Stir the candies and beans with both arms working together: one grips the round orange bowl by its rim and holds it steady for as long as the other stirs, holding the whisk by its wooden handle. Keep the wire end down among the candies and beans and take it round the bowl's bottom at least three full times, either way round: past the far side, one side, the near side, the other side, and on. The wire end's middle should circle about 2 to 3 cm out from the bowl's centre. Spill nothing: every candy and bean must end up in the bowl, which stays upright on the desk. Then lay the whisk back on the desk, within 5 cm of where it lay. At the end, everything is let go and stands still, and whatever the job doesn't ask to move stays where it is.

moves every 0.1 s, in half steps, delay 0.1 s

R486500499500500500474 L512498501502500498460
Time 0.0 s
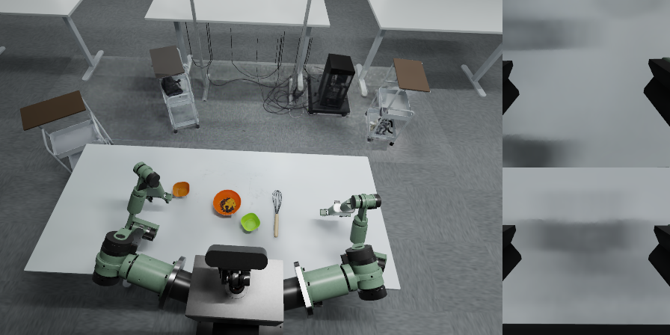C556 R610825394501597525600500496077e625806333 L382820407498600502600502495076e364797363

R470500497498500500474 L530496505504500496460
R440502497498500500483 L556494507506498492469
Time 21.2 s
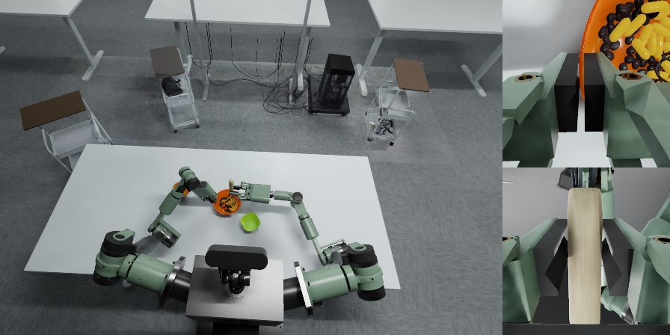C556 R476796415401503513487499401021e590811335 L451835417529596505596471496003e391800363

R508422502
R528414499510500490490
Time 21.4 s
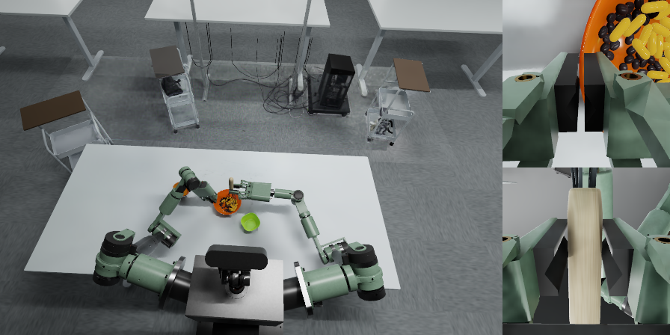C556 R476790415401504513487499401021e592810337 L451835417529596505596471496003e391800363

R546414498517500481490
R535456484533500467490e544474548
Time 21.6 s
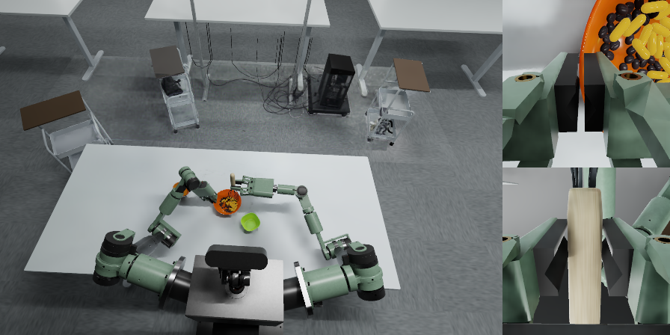C556 R480780415401508513487503401021e595808342 L451835417529596505596471496003e391800363

R519496469544500454490e536472544
R508522464544496452490
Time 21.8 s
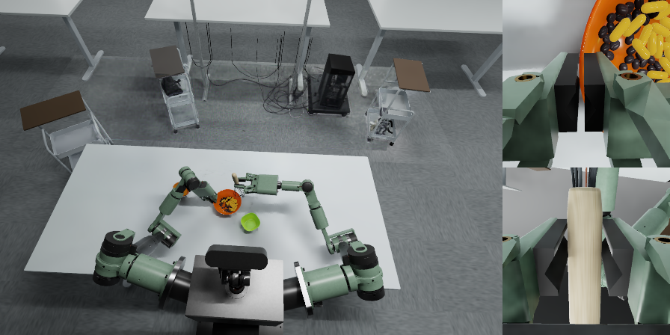C556 R483777412403520515488519402021e600805348 L451835417529596505596471496003e391800363

R504538464542492450490
R508548466540488448490
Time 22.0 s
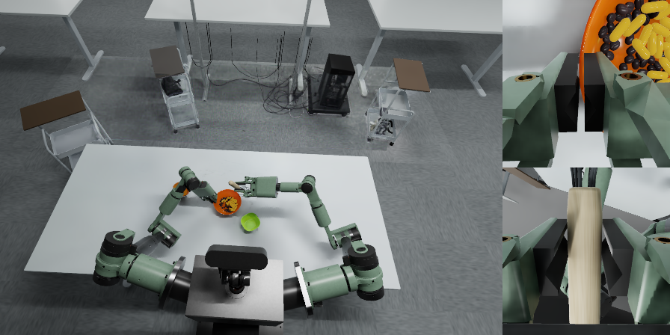C556 R484780408408535517496535407021e603801353 L451835417529596505596471496003e391800363

R513552469540484450490
R523558473538480450490
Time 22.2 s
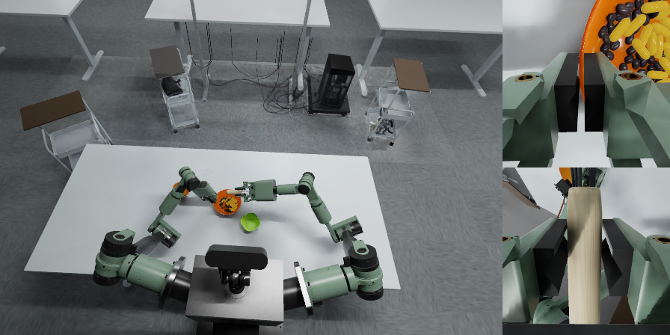C556 R485788403417553520512551415021e605796361 L451835417529596505596471496003e391800363

R533564473534478448490
R543564476530474449490e486466539
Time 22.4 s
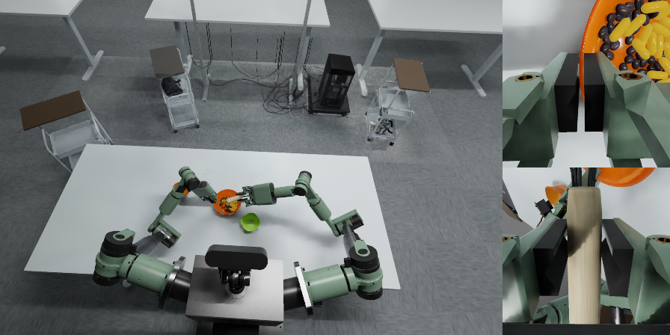C556 R489795400428566521530557424021e605791366 L451835417529596505596471496003e391800363

R551564480528472449490e481472531
R561562481524470451490
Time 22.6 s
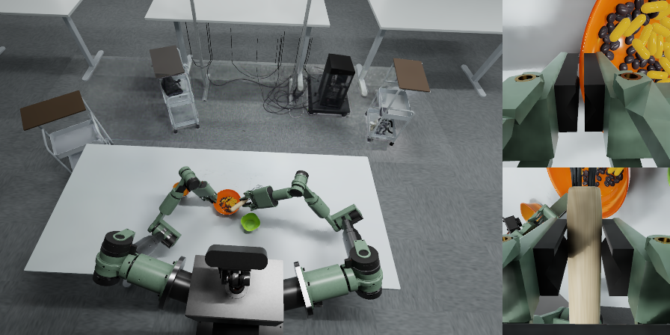C556 R495803398440577521550557434021e603787370 L451835417529596505596471496003e391800363

R569558483522468451490
R580556488518468451490
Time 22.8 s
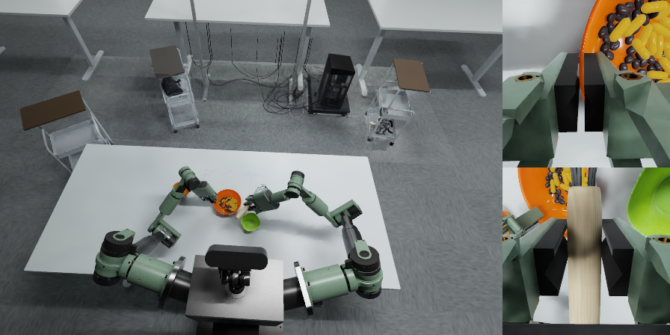C556 R500808396449584521563553443021e603785373 L451835417529596505596471496003e391800363

R586554490514466451490e488490509
R592552494510464452490e488502499
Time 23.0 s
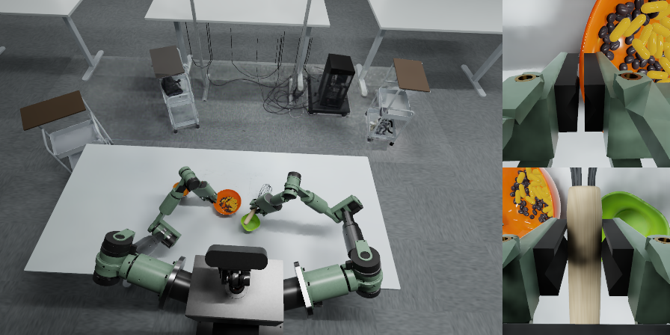C556 R509814395463591521579542456021e603781375 L451835417529596505596471496003e391800363

R594552494506466454490
R596558498504466456490
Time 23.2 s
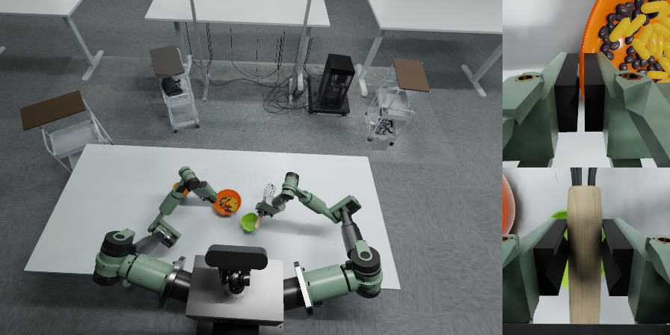C556 R519820394477595519591528470021e602781376 L451835417529596505596471496003e391800363

R596562502502466458490e514508493
R572572503499478470490e511534471
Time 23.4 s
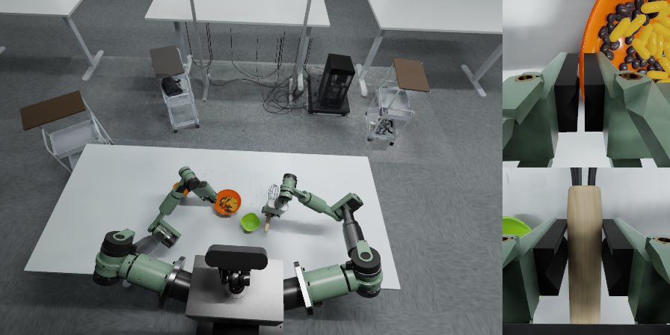C556 R530826394491598519598512483021e605780376 L451835417529596505596471496003e391800363

R546584502497488482490
R522566501500494492490
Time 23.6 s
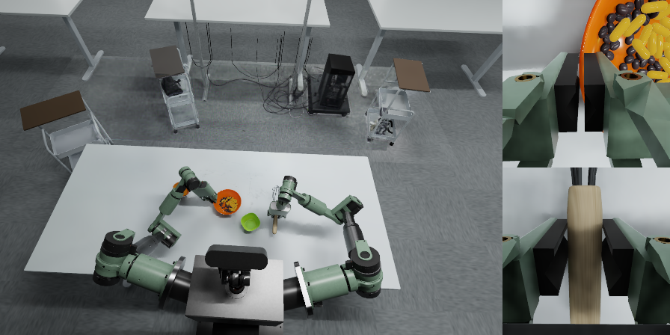C556 R538836394501598518600501492021e607784373 L451835417529596505596471496003e391800363

R506544500
R500528500e497528476
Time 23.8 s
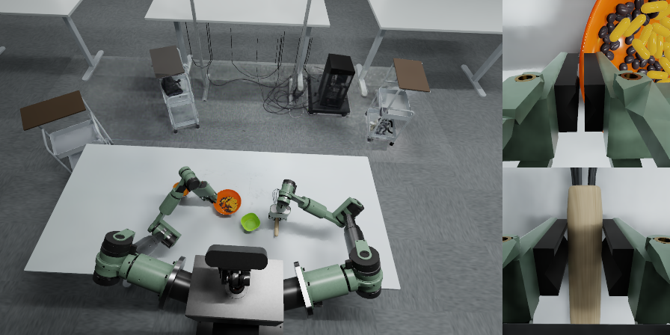C556 R539840394502598518600500492021e608786371 L451835417529596505596471496003e391800363

R500516500e491526476
R500508498
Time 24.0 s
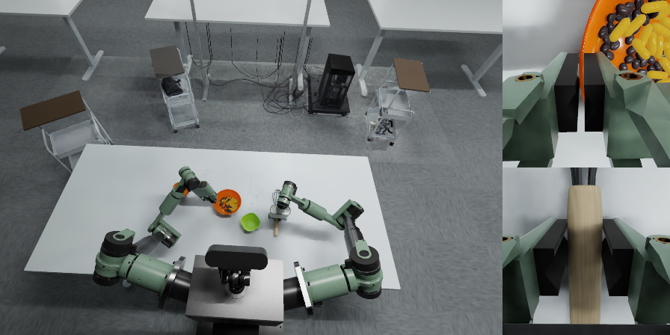C556 R539843395502598518600500492021e608788369 L451835417529596505596471496003e391800363

hold
hold
